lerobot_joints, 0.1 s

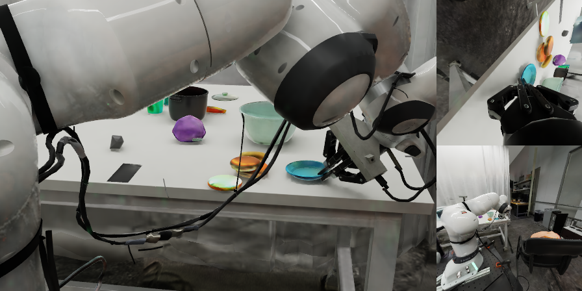R joints 17 71 35 -59 13 123 -12, 586 -532 18, 58 38 -72, 60 40 69, 6. Camera -411 -131 442, 93 -16 -33, -17 -99 0
{"j1.pos": 17.3, "j2.pos": 71.4, "j3.pos": 34.6, "j4.pos": -59.4, "j5.pos": 13.1, "j6.pos": 123.5, "j7.pos": -11.7, "grip.pos": 7}

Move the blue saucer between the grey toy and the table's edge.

{"j1.pos": 17.7, "j2.pos": 71.3, "j3.pos": 34.0, "j4.pos": -59.2, "j5.pos": 12.6, "j6.pos": 123.0, "j7.pos": -11.3, "grip.pos": 0}
